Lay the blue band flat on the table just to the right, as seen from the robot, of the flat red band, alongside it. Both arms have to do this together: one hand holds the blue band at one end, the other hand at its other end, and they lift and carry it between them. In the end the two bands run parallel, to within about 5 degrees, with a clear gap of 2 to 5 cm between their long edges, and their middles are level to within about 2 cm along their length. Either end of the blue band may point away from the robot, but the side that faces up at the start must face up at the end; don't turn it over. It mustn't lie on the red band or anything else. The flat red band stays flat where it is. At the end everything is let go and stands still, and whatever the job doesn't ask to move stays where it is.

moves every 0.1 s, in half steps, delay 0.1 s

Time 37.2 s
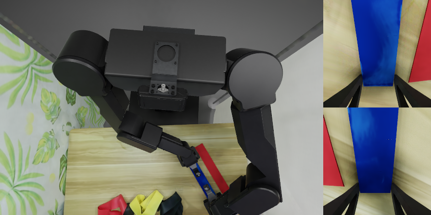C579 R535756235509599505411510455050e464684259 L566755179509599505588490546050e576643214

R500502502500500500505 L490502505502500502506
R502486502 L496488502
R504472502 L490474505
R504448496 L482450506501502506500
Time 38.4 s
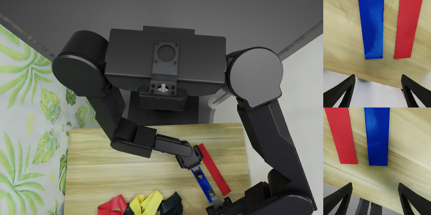C579 R534737236508599506411510456073e459680252 L567736178511599505588489546073e587628213

R497492492 L491496507
R499492490 L493496507
R497492490 L491496507
R497494490 L494496503
R499496494 L496496500
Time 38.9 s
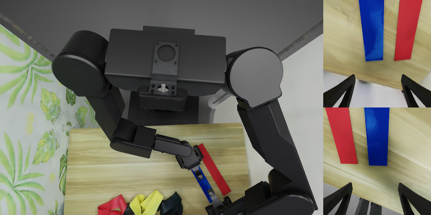C579 R534736236508599506411510455073e459680252 L566736179509599505588489546073e588628213

hold
hold
hold
hold
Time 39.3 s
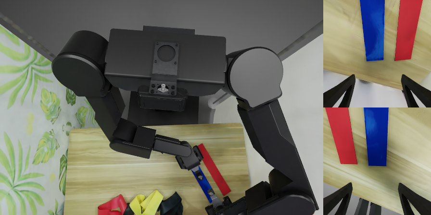C579 R534736235508599505411510455073e458680251 L566735179509599505588490546073e588628213

hold
hold
hold
hold
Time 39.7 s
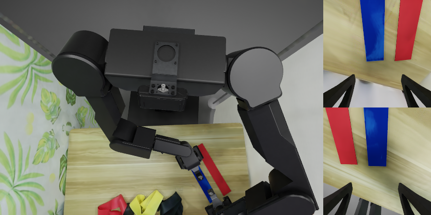C579 R534736235509599505411510455073e458680251 L566735179509599505588490546073e588628213

hold
hold
hold
hold
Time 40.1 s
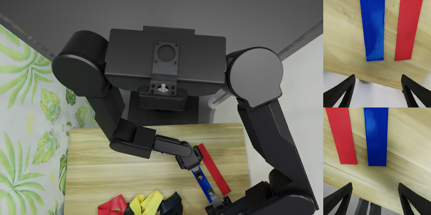C579 R534736235509599505411510455073e458680251 L566735179509599505588490546073e588628213

hold
hold
hold
hold
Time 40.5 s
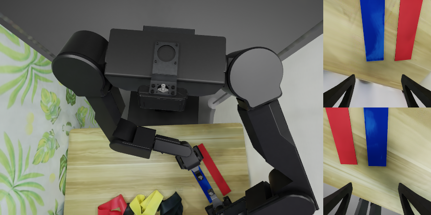C579 R534736235509599505411510455073e458680251 L566735179509599505588490546073e588628213

done
